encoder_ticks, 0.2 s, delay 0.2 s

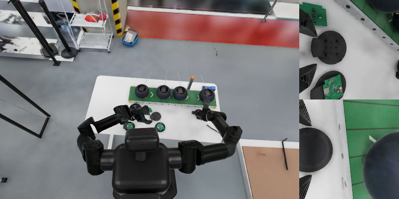R joints -40 -71 63 -81 -99 31 -21, 467 -502 1, 44 -9 -89, -20 -98 0, 94. L joints -47 32 -73 -101 39 44 -13, 422 -64 30, 21 -63 -75, -95 -30 -1, 58. Camera -147 -27 1395, 48 -2 -88, -2 -100 1
1592,1243,2768,1131,923,2406,1808,94,1510,2417,1218,904,2489,2552,1900,58

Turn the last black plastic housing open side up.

1591,1255,2771,1146,931,2398,1812,82,1559,2525,1160,767,2322,2358,1964,58
